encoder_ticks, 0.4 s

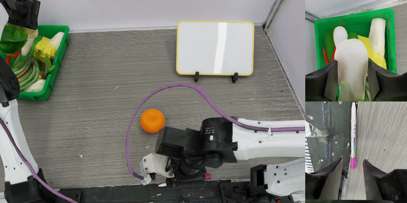R joints 75 72 46 -51 -5 -21, 49 -102 76, -3 25 -97, 99 13 0, 36. L joints 11 135 132 -38 5 25, 607 424 176, 76 5 -65, -16 -95 -26, 44. Camera -120 -3 723, 54 -2 -84, -5 -100 -1
2905,2863,2572,1465,1988,1809,36,2177,3585,3554,1613,2108,2332,44

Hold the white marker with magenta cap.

2908,2862,2576,1464,1986,1809,35,2175,3517,3520,1600,2100,2328,0
